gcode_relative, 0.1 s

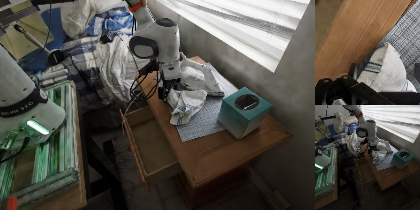R 494 -5 20, -1 0 -100, 87 50 -1, 87. Camera 281 -499 561, 18 65 -73, 91 -40 -13

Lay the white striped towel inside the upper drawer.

G91 G1 X1.4 Y-0.2 Z-0.3 A-0.1 B-0.2 C0.2 S83.2
